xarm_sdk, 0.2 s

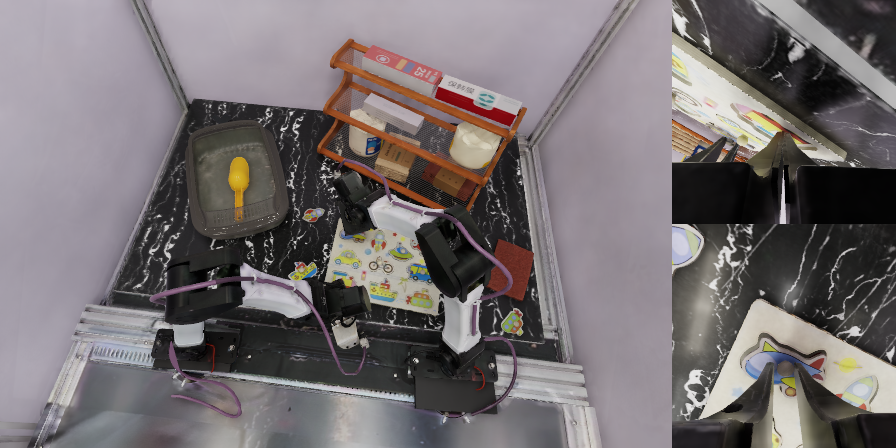R 341 -53 29, 43 17 -88, 37 -93 0, 12. L 174 -29 15, 43 -26 -87, -36 83 -42, 0. Camera -165 -34 975, 48 3 -88, 6 -100 1
right.set_servo_cartesian([341.1, -52.8, 29.5, -180.0, -27.8, 21.5])
right.set_gripper_position(125)
left.set_servo_cartesian([174.5, -28.5, 14.6, -153.9, 15.3, -149.3])
left.set_gripper_position(0)

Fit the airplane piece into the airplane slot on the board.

right.set_servo_cartesian([342.6, -51.9, 30.1, -179.7, -28.1, 21.4])
right.set_gripper_position(0)
left.set_servo_cartesian([162.1, -11.9, -6.9, -158.6, 12.8, -150.4])
